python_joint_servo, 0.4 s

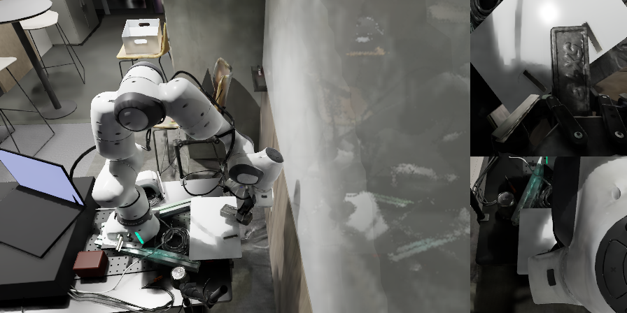R joints -8 10 8 -139 -2 131 38, 411 -2 116, -29 0 -96, 57 80 -17, 45. Camera 341 -699 1103, 4 73 -69, 100 -6 0
arm.servo_j([-0.148, 0.170, 0.138, -2.424, -0.042, 2.295, 0.665])
arm.gripper.move(0.045)

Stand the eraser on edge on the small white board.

arm.servo_j([0.077, 0.020, 0.224, -2.501, -0.487, 2.115, 1.502])
arm.gripper.move(0.005)
